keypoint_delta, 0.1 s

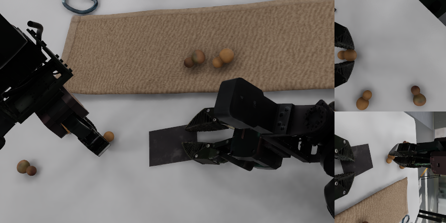R -258 700 290, -87 41 27, 29 -1 96, 20. L -416 692 302, -6 100 -5, -65 0 76, 22. Camera 710, -36 84 41, 92 39 0

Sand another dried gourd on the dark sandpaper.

R501507496503503504501504496 L500500500515500484486500517
